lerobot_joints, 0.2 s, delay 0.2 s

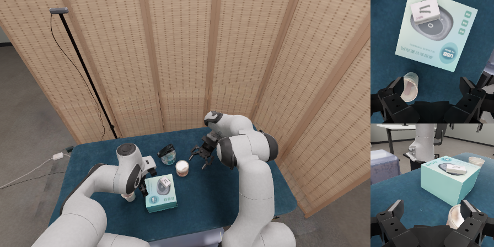R joints 4 39 -6 -101 42 78 155, 448 -87 129, -68 64 -36, 67 74 7, 85. L joints -12 -43 3 -169 2 126 9, 291 203 212, 1 0 -100, -90 -43 -1, 85. Camera -123 10 1106, 68 -4 -73, -6 -100 -1
{"right_j1.pos": 4.0, "right_j2.pos": 38.9, "right_j3.pos": -5.8, "right_j4.pos": -100.8, "right_j5.pos": 42.4, "right_j6.pos": 78.4, "right_j7.pos": 155.3, "right_grip.pos": 100, "left_j1.pos": -11.5, "left_j2.pos": -42.8, "left_j3.pos": 2.6, "left_j4.pos": -168.8, "left_j5.pos": 2.1, "left_j6.pos": 126.4, "left_j7.pos": 8.8, "left_grip.pos": 100}

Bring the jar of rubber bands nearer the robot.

{"right_j1.pos": 4.8, "right_j2.pos": 39.2, "right_j3.pos": -12.0, "right_j4.pos": -110.3, "right_j5.pos": 57.5, "right_j6.pos": 84.2, "right_j7.pos": 157.4, "right_grip.pos": 100, "left_j1.pos": -16.8, "left_j2.pos": -43.4, "left_j3.pos": -0.8, "left_j4.pos": -168.9, "left_j5.pos": -1.0, "left_j6.pos": 125.3, "left_j7.pos": 7.1, "left_grip.pos": 100}
